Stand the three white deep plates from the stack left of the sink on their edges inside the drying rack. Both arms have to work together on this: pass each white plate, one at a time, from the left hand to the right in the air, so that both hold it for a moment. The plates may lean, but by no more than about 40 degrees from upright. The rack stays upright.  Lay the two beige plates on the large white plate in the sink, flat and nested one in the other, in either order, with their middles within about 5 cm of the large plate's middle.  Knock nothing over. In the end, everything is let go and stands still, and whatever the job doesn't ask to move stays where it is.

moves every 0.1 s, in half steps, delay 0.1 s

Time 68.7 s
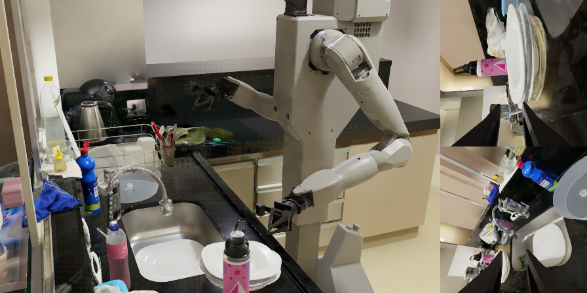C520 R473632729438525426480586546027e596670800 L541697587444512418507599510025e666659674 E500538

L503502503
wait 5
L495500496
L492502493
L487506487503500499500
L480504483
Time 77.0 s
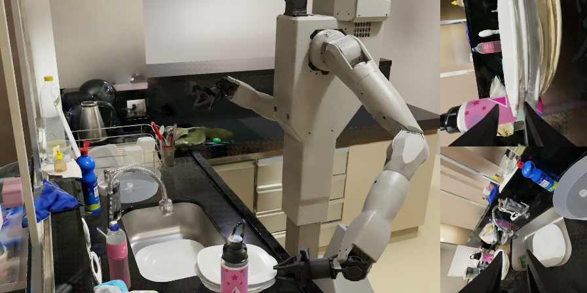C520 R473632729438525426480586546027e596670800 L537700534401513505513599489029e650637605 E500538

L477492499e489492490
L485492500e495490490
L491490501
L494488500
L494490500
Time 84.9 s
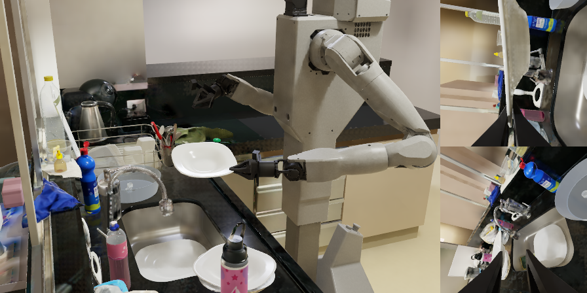C520 R473629728438525426480586546027e589666817 L507659631400501501501599514004e670647635 E500538

L444452614512496514497
L444452614510496516497
L445454612510496516497
L447456611510498514497
L448460607511496512497
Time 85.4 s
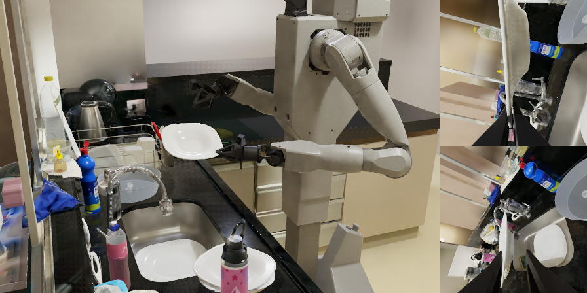C520 R473629728438525426480586546027e589666817 L495655662400494498494597524004e658661651 E500538

L455464588509496511497
L462464572507498511497e450522545
L473468544503498509497e463512522
L482470524501498509497
L490476505500496506497
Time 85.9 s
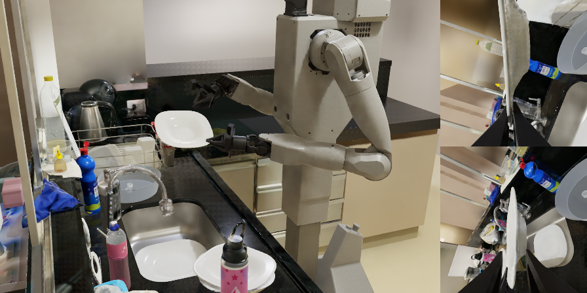C520 R473629728438525426480586546027e589666817 L486652682400491497490595530004e647667664 E500538

L495478503500498506497
L499478504498500506497
L497478501498500506497
L498478499498500506497
L498478499498500506497
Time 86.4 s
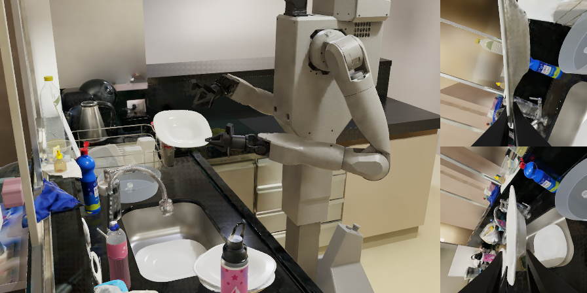C520 R473629728438525426480586546027e589666817 L485651682401491495490595530004e646668665 E500538

L500480500
L499484502
L499492502
L500496500
hold
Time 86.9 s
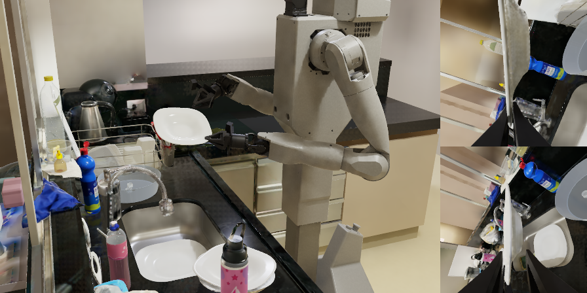C520 R473629728438525426480586546027e587666816 L485649682401488495488595530004e646668665 E500538

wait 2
R492498487
R481500475499498502500
R467502460
R456508454501500503500
R457506452
R459506457
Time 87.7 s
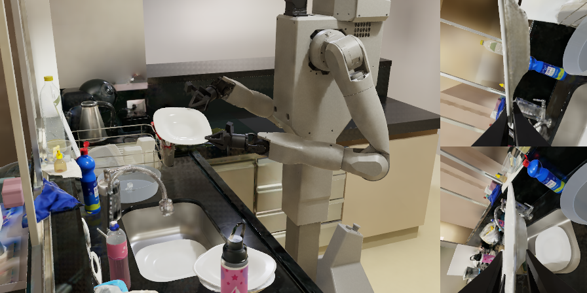C520 R467630719439525425478586546027e581668812 L485649682401488495487595530004e646668665 E500538

R469504471
R479502481
R490500492
R495500496
hold
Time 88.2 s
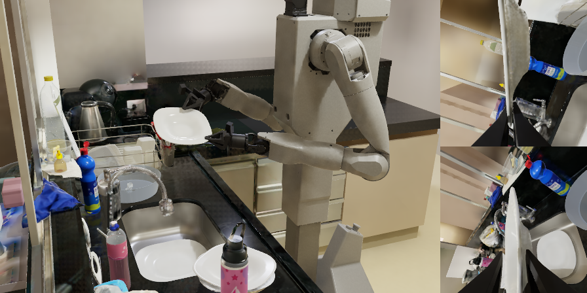C520 R462631714439524425477586546027e575669807 L485649682401488495487595530004e646668665 E500538

hold
R498502499500502500473
R498502499500502500473
R501500498500500500487
R503498499500500500495
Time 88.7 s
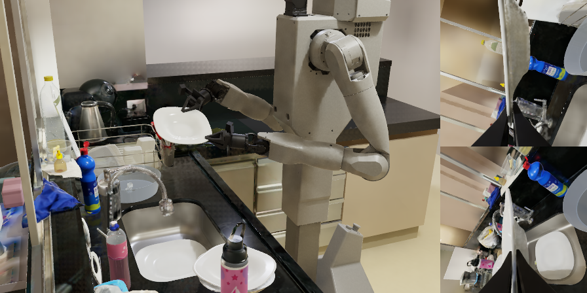C520 R461632714438525426478585547005e575669807 L485649682401488495487595529004e646668665 E500538

R503498499498500499495
R503496499498500499495
R501494498
R501494498
R501496498
hold
R500496500
R500496500
R500496500
R500494500
R500496500
R500496500
R500496500
R500496500
R500496500
R500496500 L500496500500500500532
R500496500 L500496500500500500532
R500494500 L499502497501500498523
R500490500 L498510493499498496505
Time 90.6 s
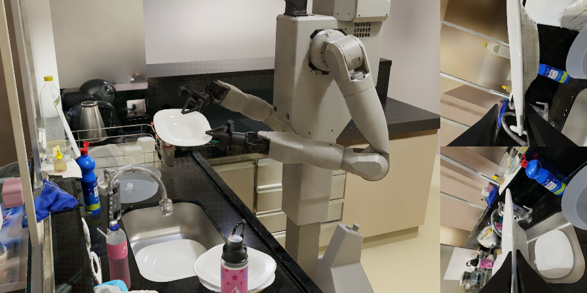C520 R462634713438526426479586547005e575669807 L485647683401486496485594530034e646668665 E500538

R500488500 L500508494
R500488500 L499504496
R500490500
R498490499 L513502500
R498492499 L523502499
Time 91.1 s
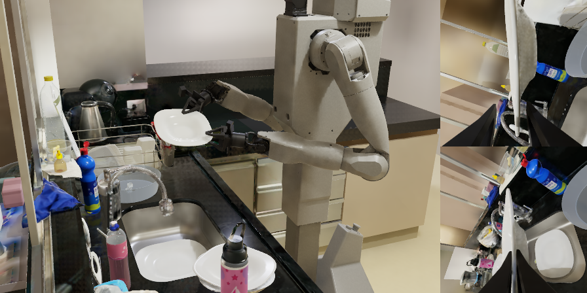C520 R462633713438526426479586547005e575669807 L485648683401487496486595530035e647667665 E500538

R489488509503502503495 L552506500
R480484517505504504495 L577510502
R454468538508510507495 L588520470
R435456552511512510495 L584526435497498495500
R415446569515516513495 L568526400492496491500
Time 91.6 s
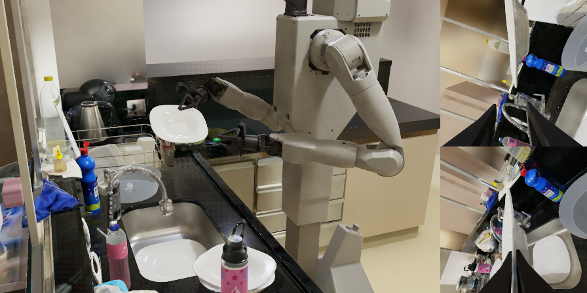C520 R456629718434526429478584550005e571669806 L499650678401487495486594530035e660661661 E500538

R404442576518520514495 L553522395492498491500
R401438577518520516495 L541520385492500491500
R401436577518520516495 L537518380492498491500e539444418
R400440581518520514495 L535518379492498491500e534444421
R399444583521520513495 L534522381492500491500
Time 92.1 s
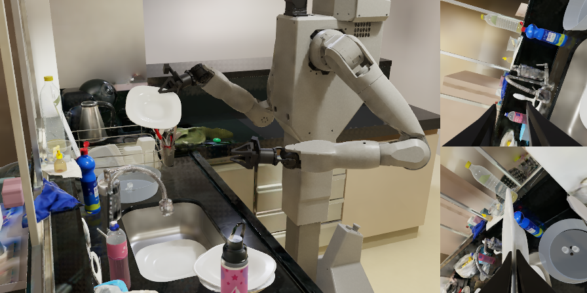C520 R431613738420525446478572566005e551663811 L511655644401494491492597523035e674648643 E500538

R398450589523516514495 L537530380492498491500
R398456595525514512495 L539532380493498489500
R397470603529512509495 L544538384493498489500
R396478607531512508495 L550542386493498489500
R397490610534508505495 L555550389493498489500
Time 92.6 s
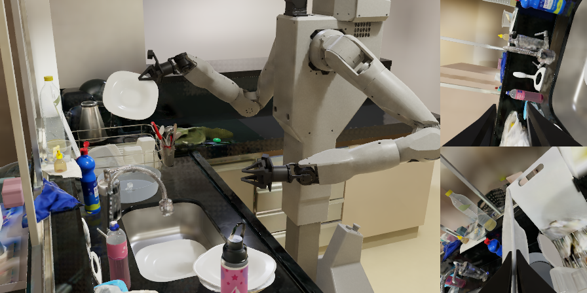C520 R409606756414526457478557579005e535654820 L520662615401500489498598517035e680638632 E500538

R400500613537506503495e451408593 L560556393493496489500
R402508615539502502495e457396600 L568564400493496489500
R397512624542500501495e456388597 L573568406493496489500
R390518637546502500495e455384586 L576572409494496487500e515492518
R384520650547506503495e453384573 L577574411494496487500e511502525
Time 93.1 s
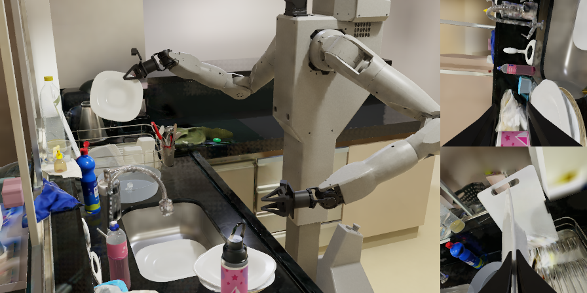C520 R389610775415535462474535590005e525637836 L536676589401507486506599510035e684630627 E500538

R392532639546506502495e456398553 L578572414494494492500
R403540624544506502495e459420531 L575574419494496492500
R431552583534506500495 L564566420495496490500
R454558544523506501495 L554558417494496492500e484518503
R471560518516504501495 L518540432494498494500e469532505
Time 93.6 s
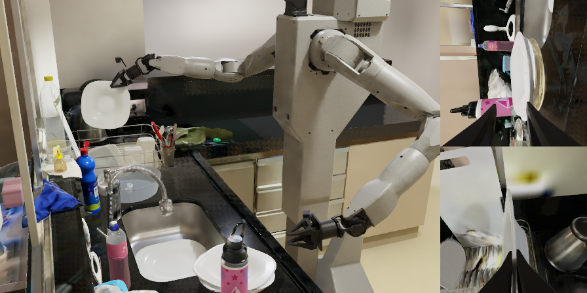C520 R369625797416548475473503596005e516620845 L554695567403515482514599506035e685631629 E500538

R479560514515504499495 L484526444
R482534517513504500495 L461510473
R482508522508504502495 L453496483
R483486526504506506495 L464490486
R484480529504508508495 L475492492
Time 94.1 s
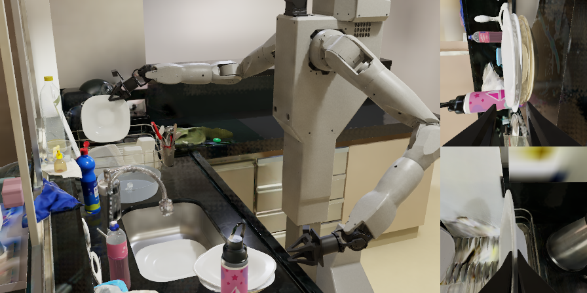C520 R367639794418552476470498595005e514622841 L551700557403516480515599504035e677637627 E500538

R490484524504506506495 L490498497e492508506
R492488525505506504495 Le497506510
R492488525505506504495
R493488523503506503495
R494490519503504503495
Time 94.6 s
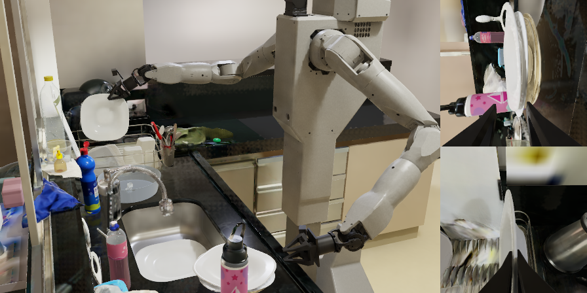C520 R366638795417551477471496596005e514622841 L548700556403516480515599504035e675639627 E500538

R496490513
R497492510
R499496504
R499496502
R499496502
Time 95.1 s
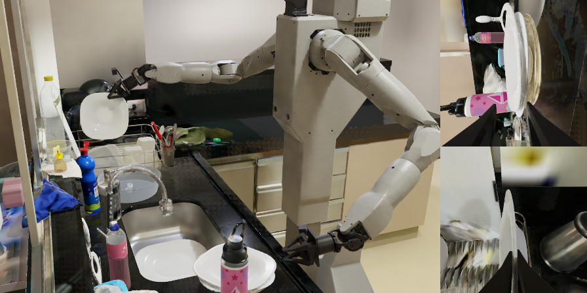C520 R366637797416551479473495596005e514621841 L548700556403516480515599504035e674639627 E500538

R500496500
R500496500
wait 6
R494508506501500498495 L489502496
R486520512501502496495 L475504492
R479536519504502495495 L468502489
R475550519504500493495 L468494488
R481554513500500494495 L476494490
R489550503496500494495 L480494491
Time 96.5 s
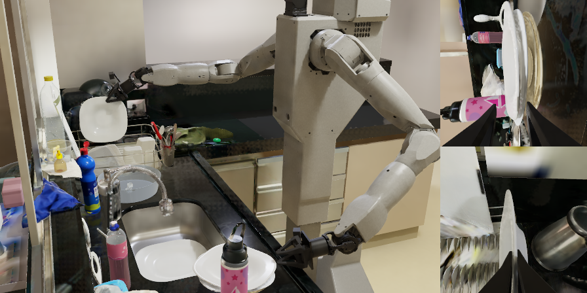C520 R362645804418554483474492596005e512621840 L543702555403516480515599504035e671642626 E500538

R494544498495500496495 L482490492
R497542501493500496495 L480488491
R497534501490498497495 L478490491
R499532504490498497495 L476494490
R501524504493500496495 L478496491
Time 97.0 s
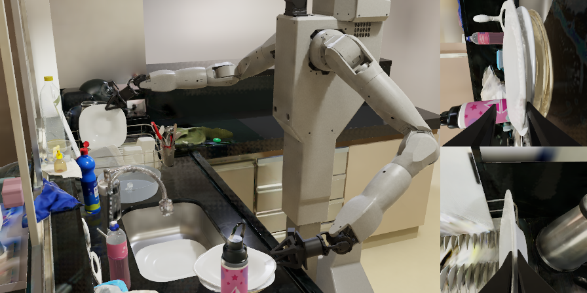C520 R360654805419555479473498596005e511623836 L538701554403516480515599504035e668643624 E500538

R502516501 L482494492
R501512496 L489494494
R501508496 L497494495
R501504496 L499494496
R501504496 L499494496
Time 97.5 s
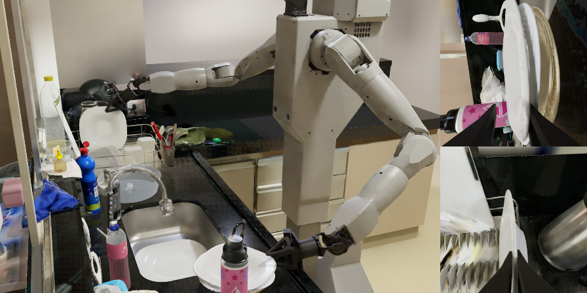C520 R360657805420555477473500596005e510623836 L535701553403516480515599504035e665644623 E500538

R501504496 L499496497
R501502496 L499494497
L501494498
L501496498
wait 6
R501498498500500500515 L500496500498500499465
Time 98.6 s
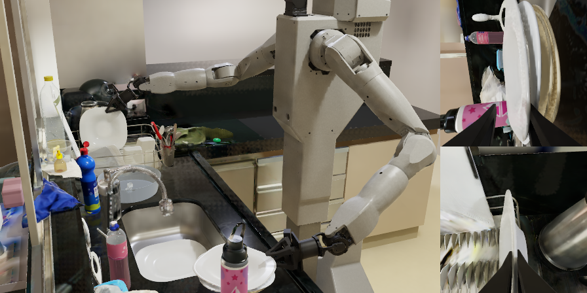C520 R360657805420556477473500596005e510623835 L535701552403516480516599504035e665644623 E500538

R501498498500500500515 L500496500498500499465
R502498501500500500512 L499496502500500500481
R504506499 L497492501
R506512500 L498490499
R506510502 L498490499
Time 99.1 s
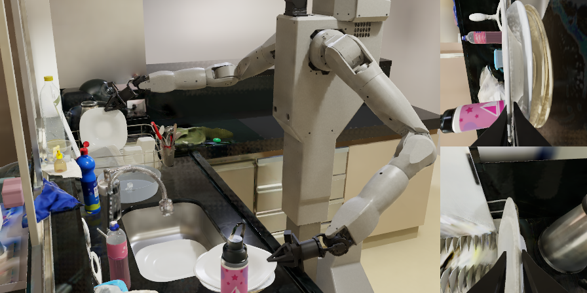C520 R359655805419554477473501596018e510623836 L536703552404518480517598504005e665644623 E500538

R503506503 L498492499
R510496503 L498492499
R518488504 L498492499
R536472512 L499482502
R549454518 L500472506
R565442515497498501500 L505450512
R575440510496496501500 L508430515
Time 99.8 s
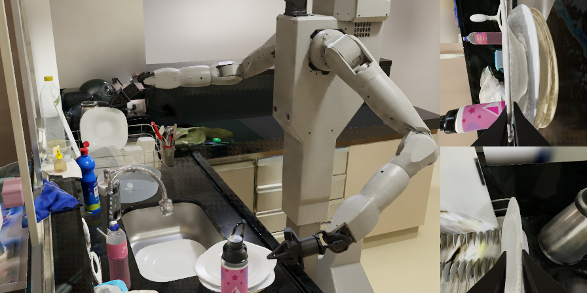C520 R367646806419553476473503596018e517622844 L536699554404519480518598504005e668642624 E500538

R590448483487494502500 L505412531499504504496
R597454460480492502500 L500408546501506504496
R596460445476490503500e569498546 L489418572503510505496
R581470444480488504500e558502534 L489454553503506505496
R582472441478488503500e558506529 L487462559504508506496
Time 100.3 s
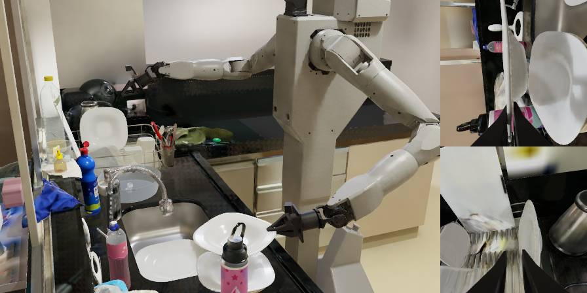C520 R383635801419547466469514594018e529619855 L535681563403516484515599504005e677636625 E500538

R568480453482492503500 L493474534
R569476451480492504500 L486458563504508508496e510512535
R553482460484494503500 L488470544502504507496e503520537
R562480451480492502500 L482456570503506511496
R548484461485494501500 L487472546502504507496
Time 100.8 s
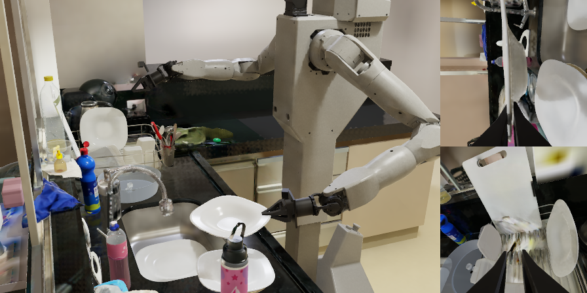C520 R398627789420537453462528588018e540622860 L533675576402514489513599506005e679638631 E500538

R566476446478492503500 L480458567504510508496
R589474426470488501500 L473450590505512510496e503514535
R609474411466488500500e567566475 L465446619506516513496e500522544
R612486408468488494500e567574463 L460448630508516513496
R612496406468492488500 L455458624509516511496
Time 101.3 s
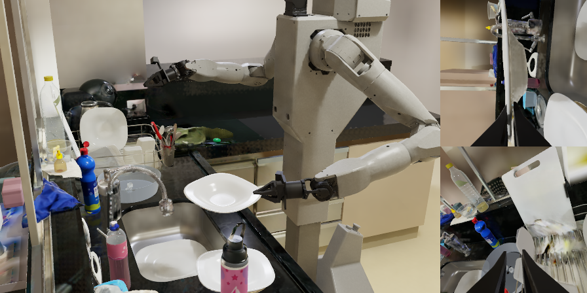C520 R417618774423522441455546576018e551630858 L526666597400508499508599509005e680641637 E500538

R613502404471492484500 L452454617506514513496
R609508411475494481500 L445454612506514515496
R606514413478494478500 L443458616506516515496
R606524413478494476500e560556446 L441462616508516515496
R606526413481496475500e561556442 L440464613508516515496
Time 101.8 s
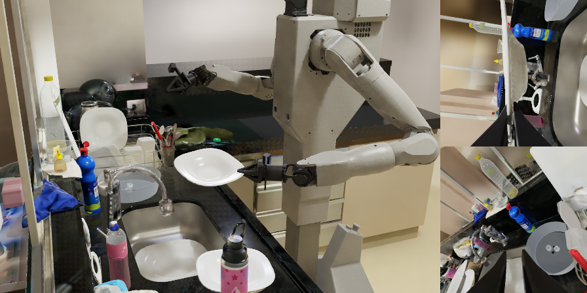C520 R444620751430520432460568561018e565645849 L514660628401500514502599515005e674647641 E500538

R604526414480498472500 L438464612507516517496
R604522414479496474500 L436462614507516517496
R582514434483498480500 L436464612508516515496
R567512448487498483500 L436464612508516515496
R543506466491498489500 L438466608508514515496
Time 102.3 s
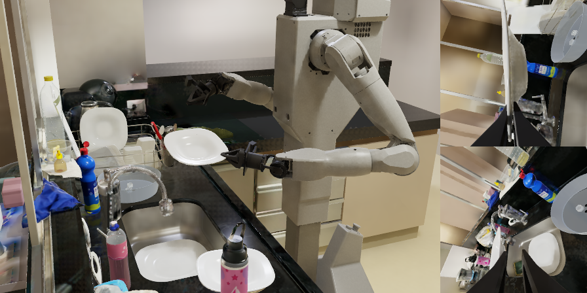C520 R468627731437524426475584549018e577655838 L500656658405489528495598522005e661658647 E500538

R525502481494500492500e521512475 L439468609508514515496
R511498493e512508483 L449468593508514513496e432528520
R506496496 L456468576506512513496e441520512
L471472545505506510496
L481480525502504507496
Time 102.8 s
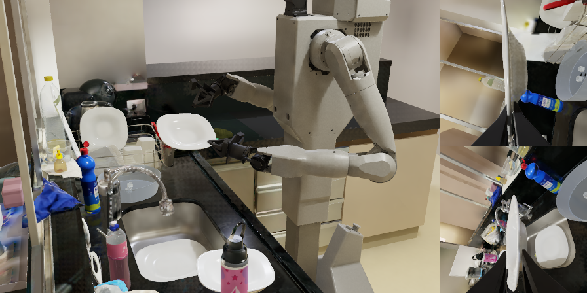C520 R472628728438524425479587545018e581658834 L487652682410480538490596527005e646666652 E500538

L492484518503502505496
L496488511
L498488508
L498486506
L498484506
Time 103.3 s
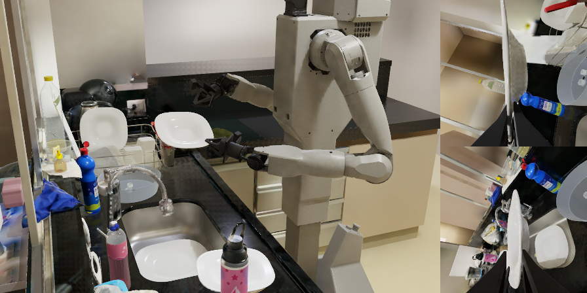C520 R472628728438524425479587546018e581658834 L486652684410479538490596528005e644667653 E500538

L500484506
L501486504
L501492504
L501494503
L499494502
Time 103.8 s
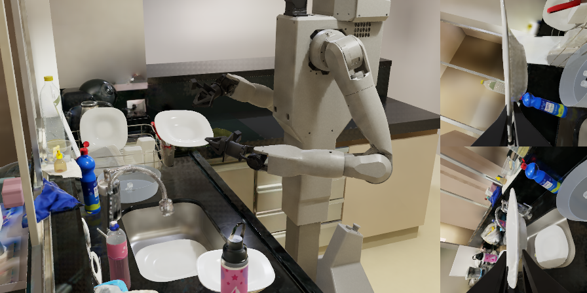C520 R472628728438524425479587546018e581658833 L486651684410478538488595528005e643667654 E500538

L500496500
L500496500
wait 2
R493504489500500500513
R486512479502500501513
R474516464502500501508
R459514457
R455508456
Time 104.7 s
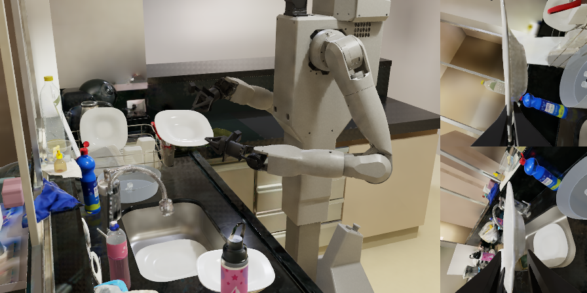C520 R470633721439526425479586547030e577660830 L486650684410478538488595528005e643667654 E500538

R456504461
R467498472
R476496482
R488496492
R494498498
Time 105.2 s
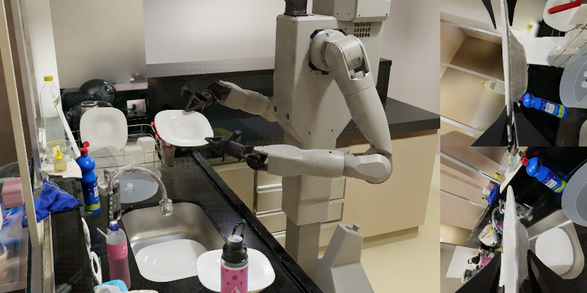C520 R464634715439525425479586546030e571663823 L486650684410478538488595528005e643667654 E500538

R496496499
R496496499
R496496501
R496496501
R496496499
R498496499
R498496499
hold
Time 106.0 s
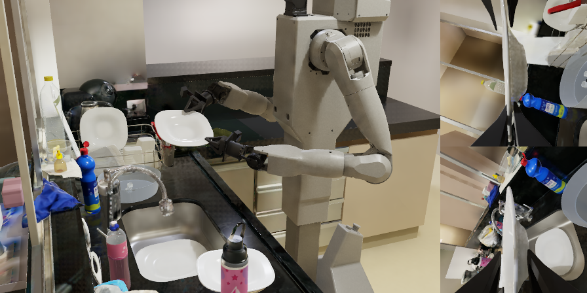C520 R463634715438525425479586546030e570663823 L486650684410478538488595528005e643667654 E500538

hold
hold
R500496500
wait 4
R500496500499500502470
R500496500500500500469
R500498500500500500483
R502498501500500500495
R502498501500500500495
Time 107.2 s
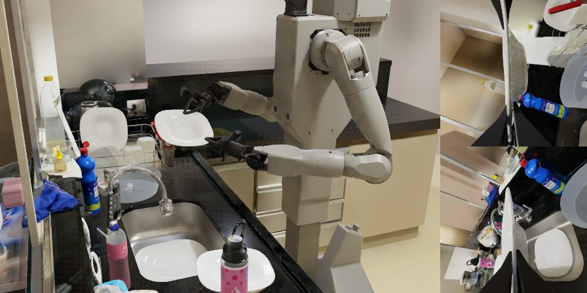C520 R463634715438525426479586547005e570663823 L486650684410477538488595529005e643667654 E500538

R500498500500500500495
R501496498
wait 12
L500496500500500500540
L500496500500500500540
R500494500 L500502500501500498532
R500486500 L498510499499500496512
R499484502 L498512499
R499484502 L501508498
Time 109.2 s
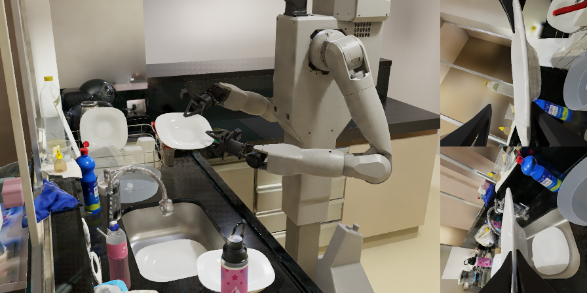C520 R463637715438527426480585548005e571663823 L486648684411475538486595529046e643667654 E500538

R499486502 L501504498
R500492500
R498494499 L510504495
R497496501 L520506492
R489488509501502503495 L544512481
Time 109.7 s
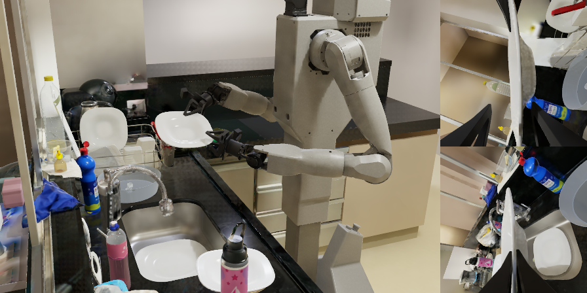C520 R463636715438526426479586548005e570663823 L487649684411476538488595529046e646666653 E500538

R478482516503504503495 L567516474
R453466535508510507495 L574524446499492496500
R433454550511514510495 L570532426499484491500
R412440564514516515495 L553530402498474487500
R403436572516518516495 L539528393499468485500
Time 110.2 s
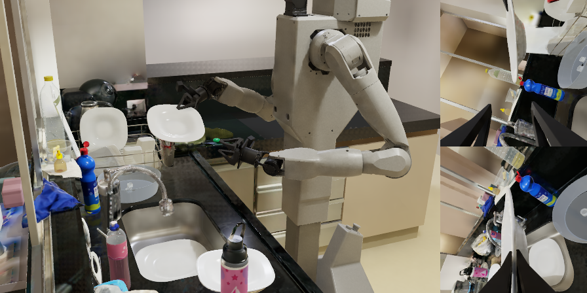C520 R451628724430526433479582554005e563662823 L502655667406480528488596527046e660659650 E500538

R401434573518520516495 L527524383497462484500
R400432575520520517495e429478500 L522522381497460482500e534478505
R400436575520518515495e428474502 L522522379499458483500e525484508
R397436578518518514495 L522524381499460485500
R398444582523516514495 L529534383497458482500
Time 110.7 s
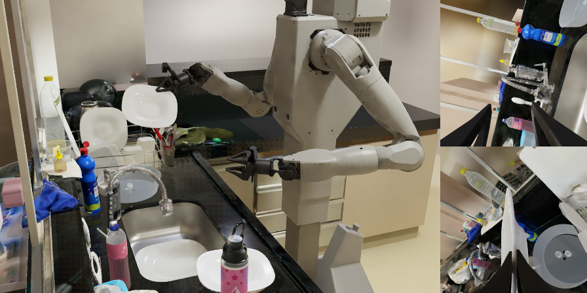C520 R428613741418525448479570568005e546656826 L507661635400495493493598520046e669655653 E500538

R395450590525516512495 L534542387498456480500
R393460596528512511495 L546558397498454480500
R395468598530508510495 L555566402498452480500
R397484605534506507495e447438540 L564578418500452481500
R397494612537506503495e452432543 L570584428500454481500
